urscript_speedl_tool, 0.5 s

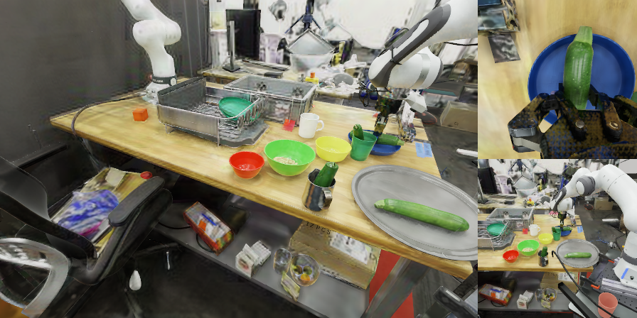R 540 416 801, 1 100 0, -52 0 -85, 42. Camera 444, 1 55 84, 100 -2 0

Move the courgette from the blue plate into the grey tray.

speedl(in_tool([0.001, 0.003, -0.064, 0.01, 0.00, 0.00]), a=5)
rq_move(252)
